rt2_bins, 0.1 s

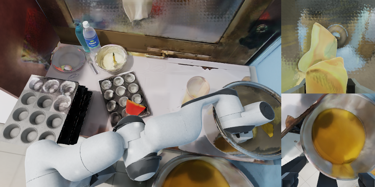R 330 -216 316, 0 -2 -100, 1 -100 2, 78. L 732 -60 139, -6 11 -99, -44 -90 -7, 37. Camera 274 45 966, 26 33 -91, 79 -62 0

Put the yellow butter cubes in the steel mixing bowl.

0 128 128 128 128 128 128 0 128 128 128 128 128 128 144
